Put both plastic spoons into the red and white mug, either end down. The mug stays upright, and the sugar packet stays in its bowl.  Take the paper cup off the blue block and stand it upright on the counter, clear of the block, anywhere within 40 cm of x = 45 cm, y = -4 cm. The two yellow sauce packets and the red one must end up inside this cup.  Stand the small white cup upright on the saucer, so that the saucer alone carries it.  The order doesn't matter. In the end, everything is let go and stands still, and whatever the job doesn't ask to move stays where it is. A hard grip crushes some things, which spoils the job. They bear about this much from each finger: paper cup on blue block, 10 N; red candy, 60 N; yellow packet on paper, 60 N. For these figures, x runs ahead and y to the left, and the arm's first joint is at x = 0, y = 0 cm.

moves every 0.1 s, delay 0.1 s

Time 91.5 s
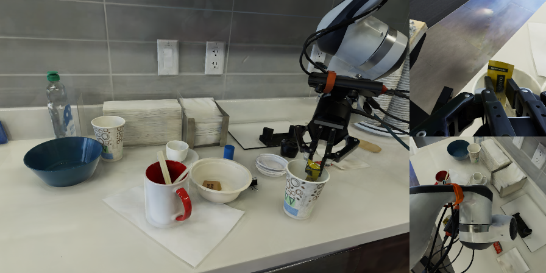C526 R565571363460562433415503553024e622450323

R488507504501501503506
R490507503
R493505502
R496503502
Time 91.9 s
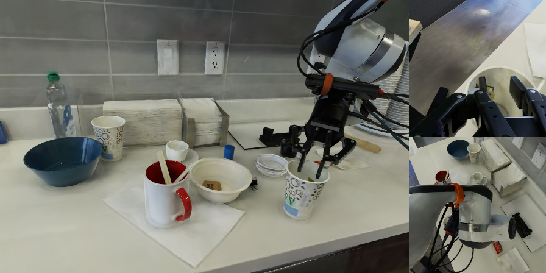C526 R563572364458562434415500553034e621450324

R498500503
R500498503
R500498503
R501498501
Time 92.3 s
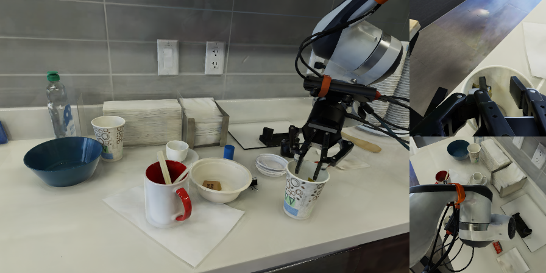C526 R562573364458562434415500553034e620450324

hold
hold
hold
hold
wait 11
